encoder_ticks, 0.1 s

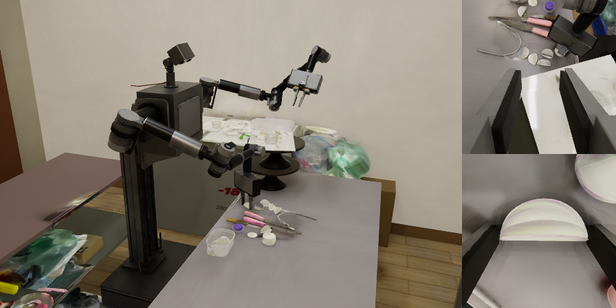R joints -26 103 1 -67 64 87 26, 359 53 12, 0 0 -100, 82 -57 0, 53. L joints -166 -72 119 -66 94 -118 -135, 539 264 488, -16 -57 -80, -99 7 14, 22. Camera 910 -1675 941, -32 88 -34, 94 34 0
1755,3223,2059,1286,2777,3033,2343,53,164,1224,3398,1295,3119,709,511,22

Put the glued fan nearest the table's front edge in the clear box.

1755,3223,2060,1288,2778,3033,2341,47,164,1224,3398,1295,3119,709,511,22
